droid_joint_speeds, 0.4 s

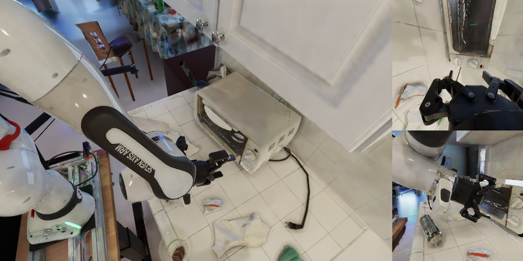R joints 16 3 -33 -150 149 139 -74, 547 -115 142, 91 6 -42, 41 6 91, 88. Camera 327 -380 755, 23 57 -79, 93 -37 0

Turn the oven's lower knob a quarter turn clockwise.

[0.01, 0.00, -0.01, 0.00, 0.00, 0.00, 0.00, 0.00]
